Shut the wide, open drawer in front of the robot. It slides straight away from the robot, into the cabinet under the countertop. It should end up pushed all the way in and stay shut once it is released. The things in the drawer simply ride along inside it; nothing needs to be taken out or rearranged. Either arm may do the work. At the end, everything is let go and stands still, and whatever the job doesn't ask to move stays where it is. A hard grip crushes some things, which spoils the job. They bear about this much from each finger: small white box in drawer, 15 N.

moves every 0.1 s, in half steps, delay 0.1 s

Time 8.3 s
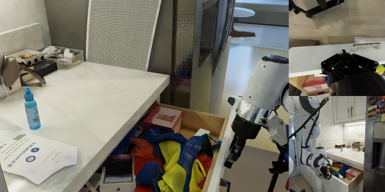C527 R564647418476597497459487410000e628489421

R405496551505500518500
R375496563505502525500
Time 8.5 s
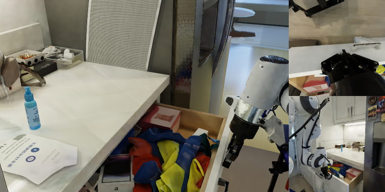C527 R561647419474597497459487410000e626490422

R352496571507502529500
R339496577507502532500
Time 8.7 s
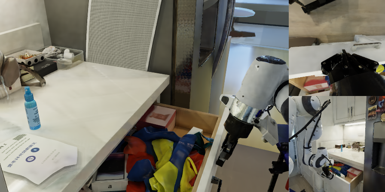C527 R555647422470595498459486410000e623492423

R332496580509502533500
R332496580509502533500
